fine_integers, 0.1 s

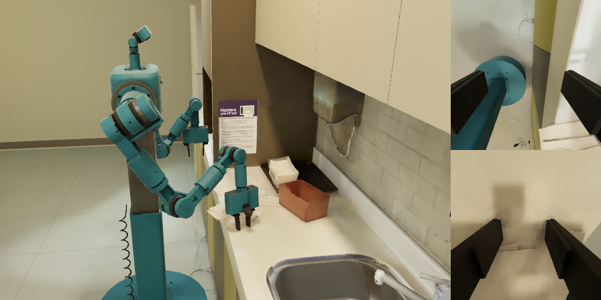R 406 -311 14, 4 -9 -99, -90 -44 0, 43. L 270 412 66, 2 -1 -100, 100 0 2, 72. Camera 125 -1769 884, 13 93 -34, 99 -14 0
40620,-31092,1396,26105,-16360,1329,4295,26965,41245,6629,22065,22097,40,7200

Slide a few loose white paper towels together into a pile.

41208,-30674,1444,26232,-16154,1361,4337,26976,41239,6639,22062,22091,43,7200
